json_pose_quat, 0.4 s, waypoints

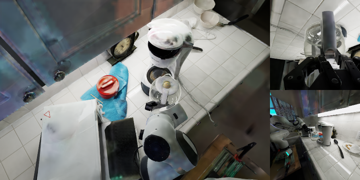R 425 -58 183, 36 -60 -72, 85 52 -1, 28. Camera 276 236 907, 34 -31 -89, -68 -73 -1
{"arm": {"position": [0.425, -0.058, 0.183], "rotation": [0.326, 0.451, 0.810, -0.187], "gripper": 0.028}}

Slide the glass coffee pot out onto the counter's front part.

{"arm": {"position": [0.381, -0.043, 0.172], "rotation": [0.319, 0.535, 0.749, -0.227], "gripper": 0.000}}
